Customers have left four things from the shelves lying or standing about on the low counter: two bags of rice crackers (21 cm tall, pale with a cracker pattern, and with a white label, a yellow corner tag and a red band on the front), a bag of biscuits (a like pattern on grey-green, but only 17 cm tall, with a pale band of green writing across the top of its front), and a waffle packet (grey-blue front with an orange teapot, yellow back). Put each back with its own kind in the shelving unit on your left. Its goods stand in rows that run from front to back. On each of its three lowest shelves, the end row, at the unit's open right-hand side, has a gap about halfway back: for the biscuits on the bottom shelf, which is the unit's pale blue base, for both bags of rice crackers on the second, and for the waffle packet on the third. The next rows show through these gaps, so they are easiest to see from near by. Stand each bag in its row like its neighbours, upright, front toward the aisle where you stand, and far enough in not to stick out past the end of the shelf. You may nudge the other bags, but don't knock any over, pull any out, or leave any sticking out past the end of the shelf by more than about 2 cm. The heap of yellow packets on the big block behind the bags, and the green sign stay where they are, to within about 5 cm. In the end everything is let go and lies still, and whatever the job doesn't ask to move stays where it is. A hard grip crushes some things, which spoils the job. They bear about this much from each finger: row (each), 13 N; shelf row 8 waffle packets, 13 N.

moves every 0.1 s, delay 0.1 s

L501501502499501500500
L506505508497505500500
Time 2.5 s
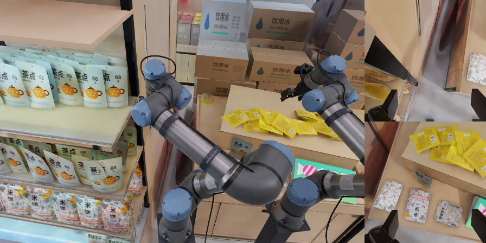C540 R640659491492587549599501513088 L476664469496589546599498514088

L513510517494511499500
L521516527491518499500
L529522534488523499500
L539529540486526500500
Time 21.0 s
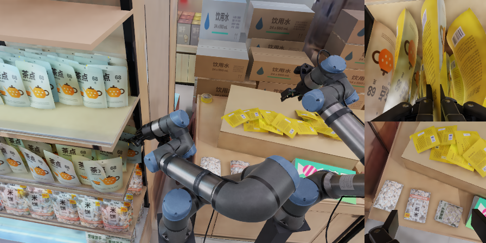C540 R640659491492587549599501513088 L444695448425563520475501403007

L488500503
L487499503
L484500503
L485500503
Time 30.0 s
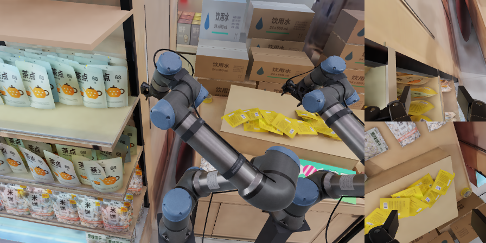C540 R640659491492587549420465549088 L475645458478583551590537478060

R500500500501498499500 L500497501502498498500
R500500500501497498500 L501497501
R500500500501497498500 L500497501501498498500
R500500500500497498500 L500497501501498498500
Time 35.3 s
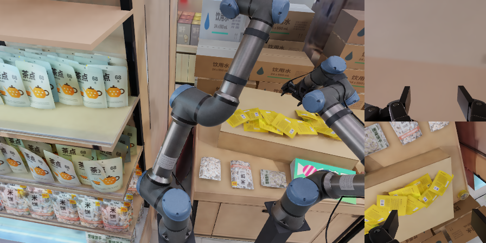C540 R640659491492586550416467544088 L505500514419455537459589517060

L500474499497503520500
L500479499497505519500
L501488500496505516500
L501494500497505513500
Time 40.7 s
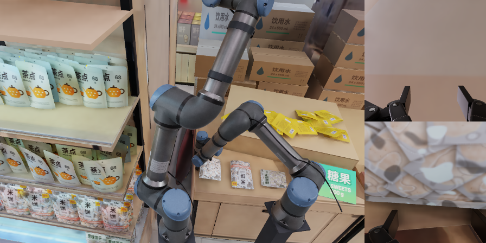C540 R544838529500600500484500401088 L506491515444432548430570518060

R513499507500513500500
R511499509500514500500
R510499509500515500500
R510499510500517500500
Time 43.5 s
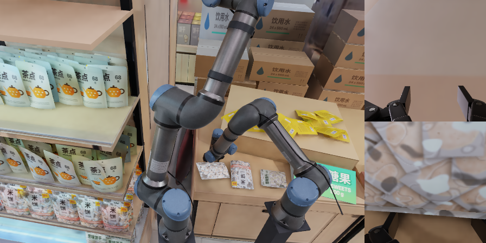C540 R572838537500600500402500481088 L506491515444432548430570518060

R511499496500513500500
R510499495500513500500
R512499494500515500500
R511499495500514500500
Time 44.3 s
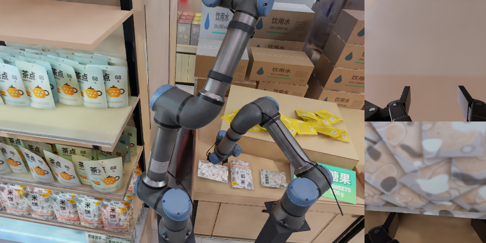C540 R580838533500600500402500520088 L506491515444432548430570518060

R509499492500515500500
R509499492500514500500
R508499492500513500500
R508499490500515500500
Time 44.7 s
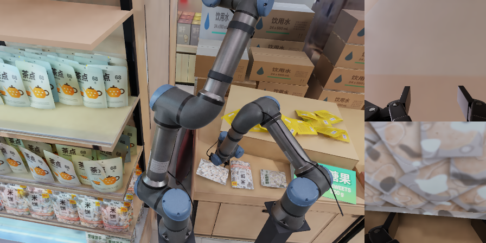C540 R583838530500600500406500534088 L506491515444432548430570518060

R507499491500513500500
R506499491500513500500
R506499490500515500500
R506499490500514500500
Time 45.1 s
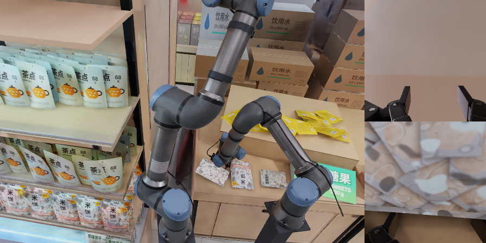C540 R586838526500600500415500553088 L506491515444432548430570518060

R504499490500514500500
R505499488500515500500
R504499490500513500500
R507481499499506501462
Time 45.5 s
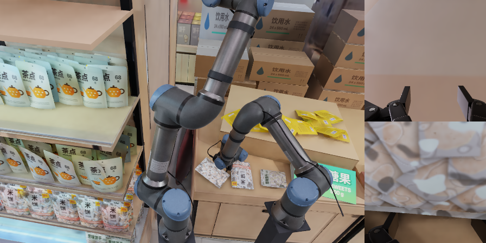C540 R588838523500600500425500566088 L506491515444432548430570518060

R509463508498501501462
R498450497497500503465
R484452483495500505482
R483470482496500504500
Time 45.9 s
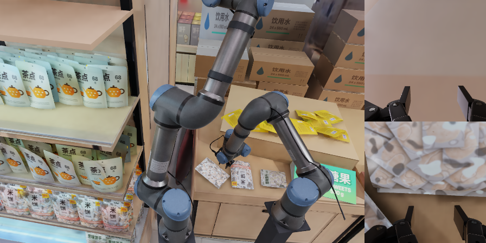C540 R587824520497600496426500568050 L506491515444432548430570518060

R493487494
hold
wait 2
L501502502499499501500
L505508511496497504500
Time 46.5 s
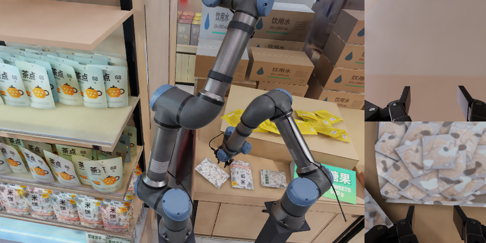C540 R585821519495600494427500568050 L506491515444432548430569517060

L510518522492494508500
L514529534487491513500
L519542546483488517500
L518553553479486521500
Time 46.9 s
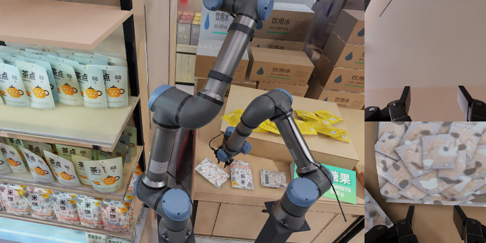C540 R585821519495600495427500568050 L511499525448432552421562504060

L517567560476484524500
L514582564474483527500
L510596565472482530500
L503610563470481532500
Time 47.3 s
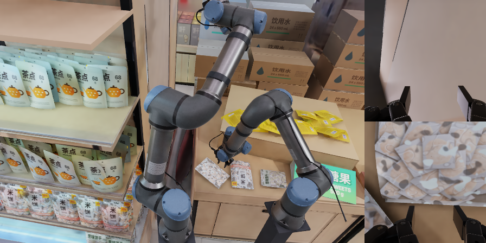C540 R585821519495600495427500568050 L518526548459434563409530472060

L495622557469481534500
L487633550468482534500
L479640540468483535500
L472645529468485535500
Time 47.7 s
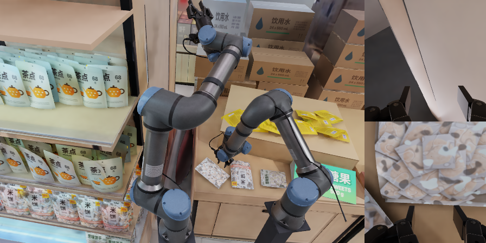C540 R585821519495600495427500568050 L517573569469447579418474450060

L465648516468487534500
L461646502468488533500
L458640490470490531500
L457631480472492529500
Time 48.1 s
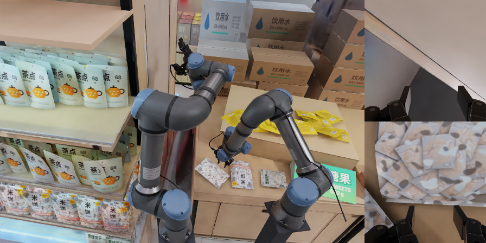C540 R585821519495600495427500568050 L505628574473469591449424460060

L458619473474494526500
L461605468476495523500
L466589466479497519500
L471571469483498515500
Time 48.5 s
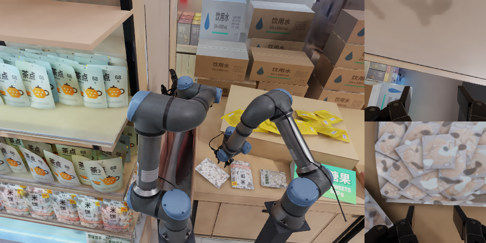C540 R585821519495600495427500568050 L491671565473492596480403486060

L479551475488499511500
L486530484493499506500
L494511492497500502500
L497501498
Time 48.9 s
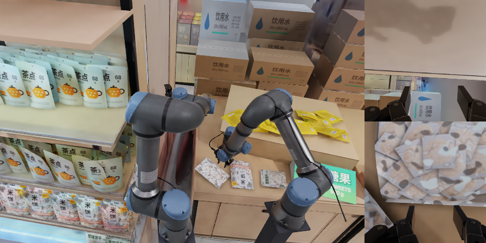C540 R585821519495600495427500568050 L484689557472502596493400500060

hold
L499498500
hold
hold
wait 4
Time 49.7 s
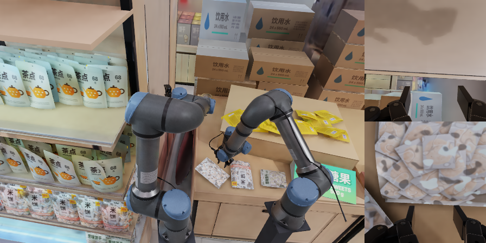C540 R585821519495600495427500568050 L483689557472502596493400500060

L507510503499502501500
L528539508496508503500
L558581513492517505500
L586622509488525507500
L562588503491518505500
L570604489489522506500
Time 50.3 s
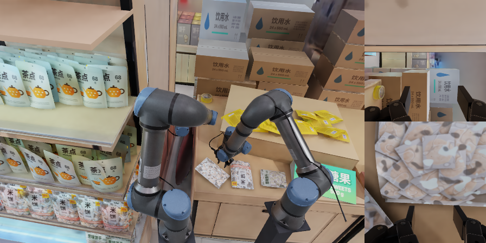C540 R585821519495600495427500568050 L504718560492511599501401511060

L584628468487529506500
L573614470488525506500
L569612451488526505500
L570621428487529505500
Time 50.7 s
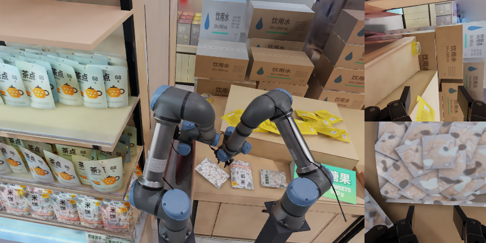C540 R585821519495600495427500568050 L529757550521525595513403522060

L560607433489526504500
L546590424490524503500
L540586412489525503500
L534576421490522503500
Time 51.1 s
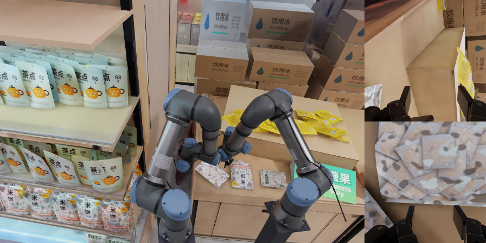C540 R585821519495600495427500568050 L550794525548538579526408529060

L522555431492518502500
L515543437493515501500
L513543436493515501500
L505518471497507500500
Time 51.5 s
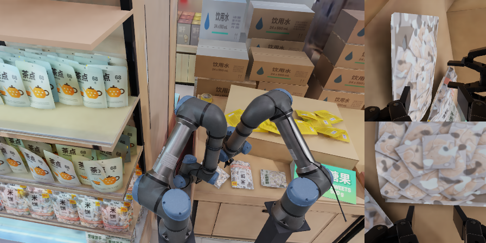C540 R585821519495600495427500568050 L558816497564547560536412531060

L501505492
L500501498
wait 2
R500501500 L500502499
R500502499 L501503500
R500502499 L501503501
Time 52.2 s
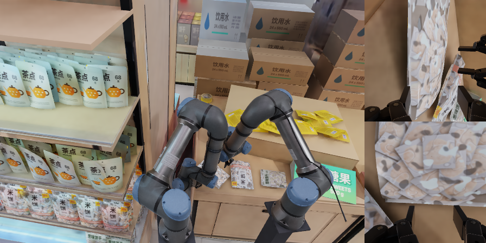C540 R585821519495600494427500568050 L559819493567548557537412531060

R499502500501500500500 L501502501
R500503500 L501503501
R500503499 L501503501
R500503499 L501503501
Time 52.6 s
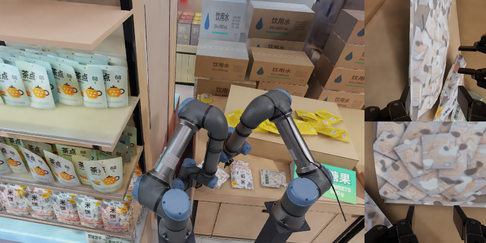C540 R585822519496600495427500568050 L559820493567548557537413531060

R500502499501500499500 L501502501
R500503499 L501503501
R500502499 L501503502
R500503499 L501503501
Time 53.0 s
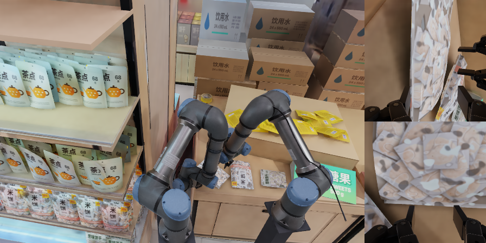C540 R586823519496600496427500568050 L560821493567548557537412531060

R500503499 L501502501
R500503499 L501502501
R499502500 L501502501
R499502500 L501503501
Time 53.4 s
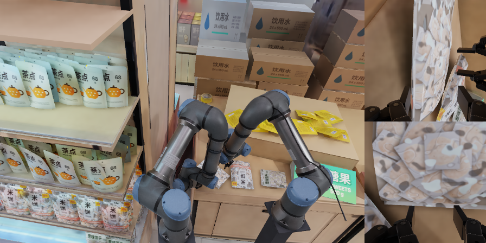C540 R586824518497600496427500568050 L560822494567548557537412531060

R499503500501500499500 L501503501
R500503499 L502503502
R500503499 L502502501
R500502499 L501503501
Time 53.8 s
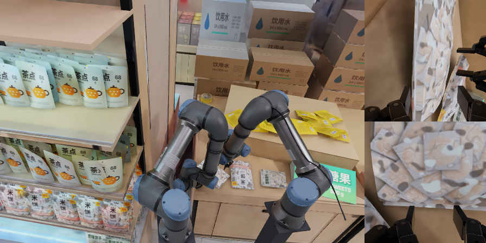C540 R586825518497600497427500568050 L560822494567548557537412531060

R500502499 L501503501
R499502500 L501503501
R499503500 L501503501
R499503500 L501502501
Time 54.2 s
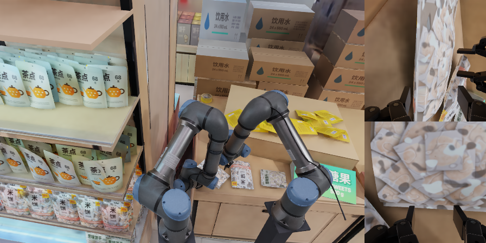C540 R586826518498600497427500568050 L561824494567548557537413531060

R500503499501500500500 L501502501
R500502499 L501502501
R500503499 L501503501
R500503500 L501503501
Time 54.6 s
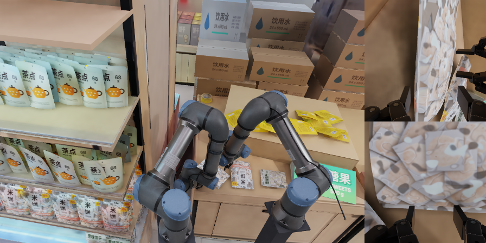C540 R586827518498600498427500568050 L561824495567548557537412531060

R499503500501500499500 L501503501
R500502500 L501503502
R499502499 L501503501
R500503499 L501503501
